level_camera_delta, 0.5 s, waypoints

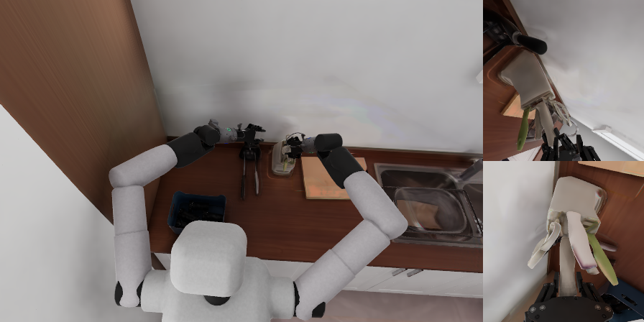R 222 964 725, -39 79 47, 9 54 -83, 29. L 107 911 753, 83 42 37, 16 -82 56, 31. Camera 1257, 2 83 56, 100 -3 0

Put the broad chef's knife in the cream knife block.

R500501500500500500511 L500500500500500500499
